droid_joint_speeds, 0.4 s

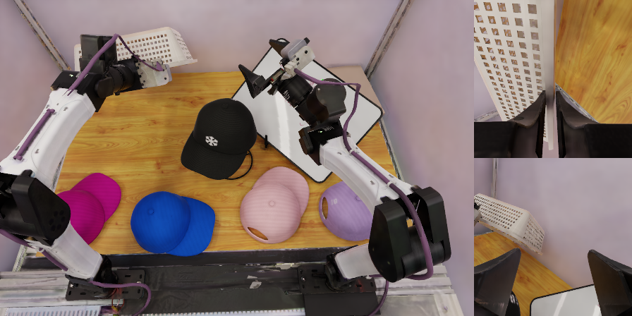R joints 17 85 59 48 -24 -7, 433 -105 391, 69 64 34, 58 -77 27, 85. L joints -11 101 97 -33 1 74, 506 239 275, 78 -16 -61, -63 -15 -76, 9. Camera -84 -48 847, 49 0 -87, -3 -100 -1

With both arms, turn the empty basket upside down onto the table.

[-0.02, -0.48, -0.19, -0.60, 0.01, 0.13, 0.00, 0.21, 0.00, -0.30, 0.23, 0.13, 0.26, 1.00]
